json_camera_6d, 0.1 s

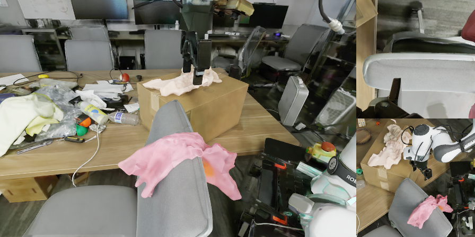R 36 -105 465, -2 83 55, 24 54 -80, 87. Camera 633, 3 -82 -57
{"arm": {"position": [0.036, -0.105, 0.465], "rotation": [0.969, -0.118, 0.215, 0.245, 0.543, -0.804], "gripper": 0.087}}

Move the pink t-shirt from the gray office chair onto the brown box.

{"arm": {"position": [0.030, -0.052, 0.406], "rotation": [0.988, -0.064, 0.142, 0.153, 0.571, -0.806], "gripper": 0.088}}
